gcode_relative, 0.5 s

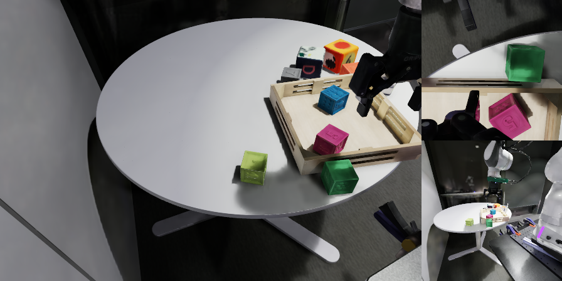R 355 149 219, -6 7 -100, 32 95 5, 88. Camera 142 548 547, 65 -24 -72, -42 -90 -8

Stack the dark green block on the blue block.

G91 G1 X13.5 Y25.1 Z-101.0 A-3.4 B-2.9 C-3.7 S82.2
